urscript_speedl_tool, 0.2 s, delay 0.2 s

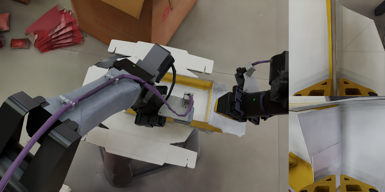R 192 660 205, -59 79 15, 77 61 -18, 0. L 47 676 187, 39 92 -11, -21 -2 -98, 3. Camera 700, 0 94 34, 100 0 0

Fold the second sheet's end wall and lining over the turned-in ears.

speedl(in_tool([0.014, 0.091, -0.073, 0.59, -0.04, 0.00]), a=5) # right
rq_move(255) # right
speedl(in_tool([0.000, 0.000, 0.000, 0.00, 0.00, 0.00]), a=5) # left
rq_move(255) # left
